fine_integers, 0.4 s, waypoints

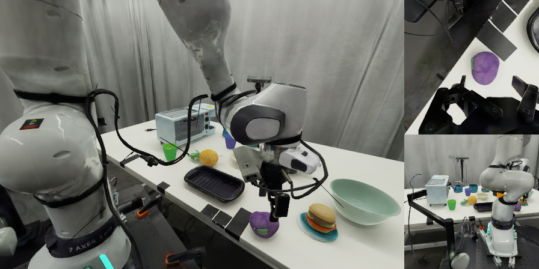R 403 -209 92, 1 0 -100, 63 78 0, 88. Camera 28 -379 468, 58 73 -37, 78 -62 0
40311,-20939,9162,10476,29546,-18,8760

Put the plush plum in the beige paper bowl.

40172,-20603,3077,10219,29756,76,8760
